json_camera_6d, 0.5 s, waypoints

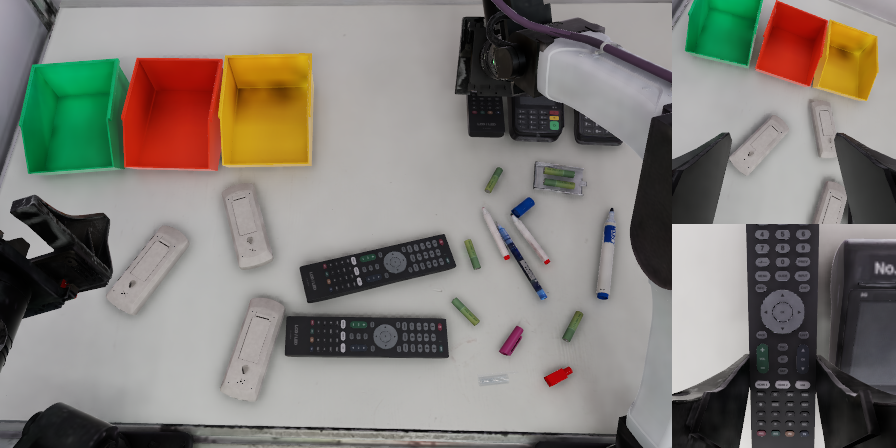R 222 -211 798, 7 -29 96, 100 4 -6, 50. L -272 10 514, -8 -71 70, 95 -27 -17, 86. Camera 703, -4 -42 -91
{"right": {"position": [0.222, -0.211, 0.798], "rotation": [0.017, -0.958, -0.287, 0.998, 0.035, -0.059], "gripper": 0.050}, "left": {"position": [-0.272, 0.010, 0.514], "rotation": [-0.311, -0.646, -0.697, 0.947, -0.273, -0.170], "gripper": 0.086}}

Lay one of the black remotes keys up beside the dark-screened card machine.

{"right": {"position": [0.222, -0.206, 0.811], "rotation": [0.029, -0.967, -0.254, 0.998, 0.043, -0.052], "gripper": 0.036}, "left": {"position": [-0.272, 0.010, 0.514], "rotation": [-0.311, -0.646, -0.697, 0.947, -0.273, -0.170], "gripper": 0.086}}
